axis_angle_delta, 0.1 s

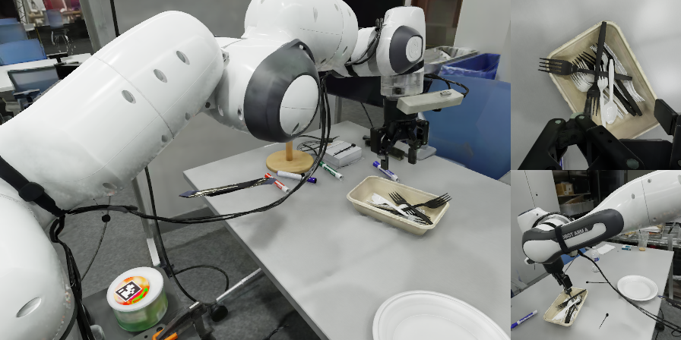R 766 125 153, -5 -17 -98, -97 26 1, 74. Camera 100 -328 572, 44 75 -49, 85 -53 -6

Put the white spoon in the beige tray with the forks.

position: 0.3 0.1 -0.3; rotation: 0.94 -0.32 0.10 0.6
